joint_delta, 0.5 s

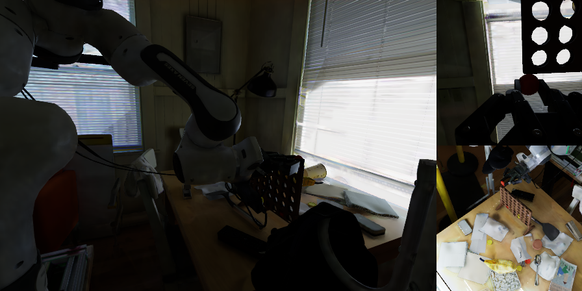R joints 87 42 -73 -141 -161 130 -147, 640 60 261, 100 -4 -5, 4 100 5, 32. Camera 182 -374 431, 43 88 -22, 90 -43 2

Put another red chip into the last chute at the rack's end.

R512518492519503501502468
